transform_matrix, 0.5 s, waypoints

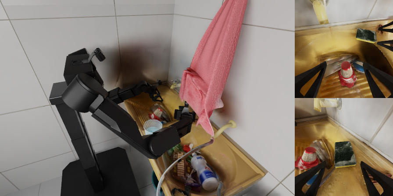R 588 -107 38, 51 75 -42, 83 -56 0, 91. L 491 87 80, 74 -18 -65, -22 -98 3, 93. Camera 53 -731 702, 31 76 -56, 93 -38 0
right matrix: 0.239 0.828 0.507 0.588 0.349 -0.560 0.751 -0.107 0.906 -0.002 -0.423 0.038; gripper: 0.091
left matrix: 0.640 -0.218 0.737 0.491 -0.121 -0.976 -0.184 0.087 0.759 0.029 -0.651 0.080; gripper: 0.093

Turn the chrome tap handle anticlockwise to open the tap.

right matrix: 0.245 0.777 0.580 0.545 0.308 -0.630 0.713 -0.134 0.919 0.004 -0.394 0.046; gripper: 0.092
left matrix: 0.498 -0.265 0.826 0.506 -0.122 -0.964 -0.236 0.095 0.859 0.017 -0.512 0.139; gripper: 0.096
